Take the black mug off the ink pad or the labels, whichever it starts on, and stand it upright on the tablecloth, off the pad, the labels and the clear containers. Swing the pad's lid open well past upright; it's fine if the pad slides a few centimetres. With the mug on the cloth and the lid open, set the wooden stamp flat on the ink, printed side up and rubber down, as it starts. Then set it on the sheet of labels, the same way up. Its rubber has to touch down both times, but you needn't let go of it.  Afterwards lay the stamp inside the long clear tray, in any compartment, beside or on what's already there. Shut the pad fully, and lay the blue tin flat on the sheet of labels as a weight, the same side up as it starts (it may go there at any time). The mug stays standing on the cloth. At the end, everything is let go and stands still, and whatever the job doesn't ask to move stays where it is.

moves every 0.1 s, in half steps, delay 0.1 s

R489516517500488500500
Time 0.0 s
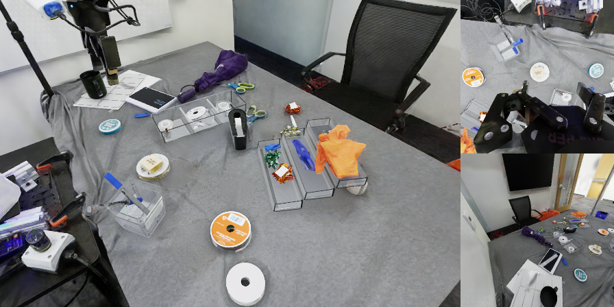C542 R426572399487599493437497577089e329473356

R477532533503476500500
R465548551504464498500
R459558562505456497500
R466548552504464498500
R465550554507462498500
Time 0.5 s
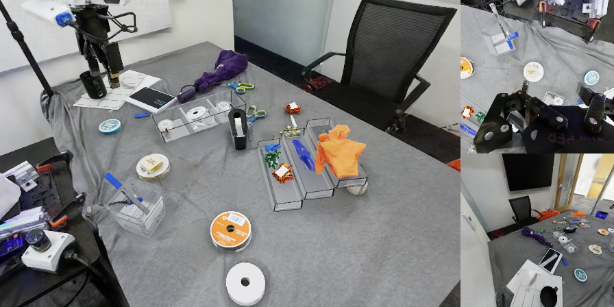C542 R421578405488599491425497566089e329473356

R466550555507460498500
R473542547507466498500
R468548553507464498500
R464552558508460499500
R469544552507466501500
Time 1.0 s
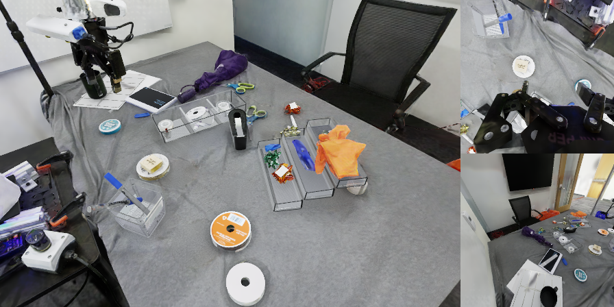C542 R414587413491599490412497548089e330472356

R465548557507462501500
R464550561508460499500
R470544553507466498500
R465548557506464499500
R463552560507460501500
